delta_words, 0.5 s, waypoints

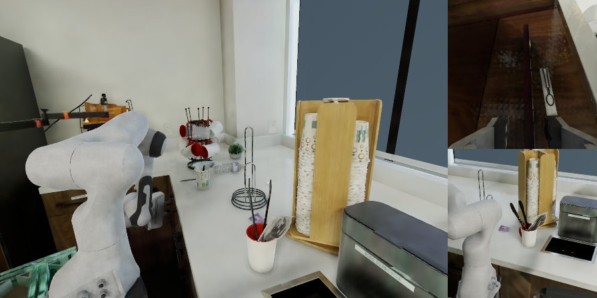R -342 624 1108, 70 16 70, 16 -98 6, 33. Camera 506, -1 26 97, 100 4 0

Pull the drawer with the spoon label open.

R right 9 down 2 away 11 tipaway 0 close 5
